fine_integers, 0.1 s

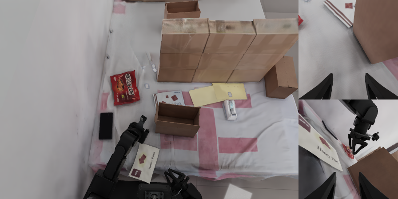R 214 -78 42, 65 74 16, 30 -45 84, 34. L 429 59 68, 57 -34 -74, -50 -86 1, 50. Camera 69 13 1188, 43 2 -90, 5 -100 0
21424,-7761,4200,11558,15710,22943,3382,42932,5904,6756,26711,-7143,10201,4955

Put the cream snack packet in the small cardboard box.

20260,-5609,1830,8151,18153,22367,3353,49769,6510,6687,26620,-7420,9764,4338
